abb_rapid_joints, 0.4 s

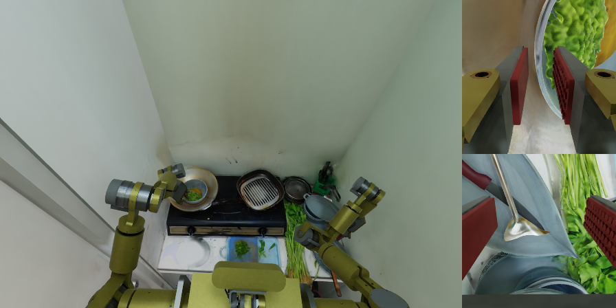R joints -39 109 -58 99 -40 -143 -23, 375 -451 233, -10 24 -97, 26 94 20, 61. L joints -50 103 98 -91 149 41 -46, 542 321 235, 22 -9 -97, 88 -41 24, 18. Camera -69 28 1361, 65 4 -76, 5 -100 0
T_ROB_R: MoveAbsJ [-39.3,109.2,-58.1,98.6,-39.9,-142.7,-23.2], vmax, fine, tool0;
T_ROB_R: g_MoveTo 61.4;
T_ROB_L: MoveAbsJ [-50.2,102.9,98.3,-90.9,148.7,40.6,-46.2], vmax, fine, tool0;
T_ROB_L: g_MoveTo 18.1;

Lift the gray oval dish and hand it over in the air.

T_ROB_R: g_MoveTo 61.8;
T_ROB_L: MoveAbsJ [-60.4,111.1,99.3,-93.5,147.1,49.8,-63.5], vmax, fine, tool0;
T_ROB_L: g_MoveTo 56.4;
